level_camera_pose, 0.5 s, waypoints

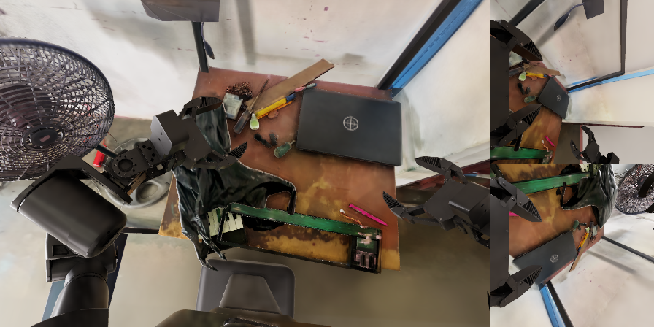R 352 512 139, -35 64 69, 63 -38 68, 94. L -14 431 234, 76 31 57, 52 23 -82, 94. Camera 717, 0 95 31, 100 0 0
R588628285465564569563462568094 L496608308576531557552523418094

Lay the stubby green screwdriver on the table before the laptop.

R572634293464584540515463591054 L514604294575559529504539408062
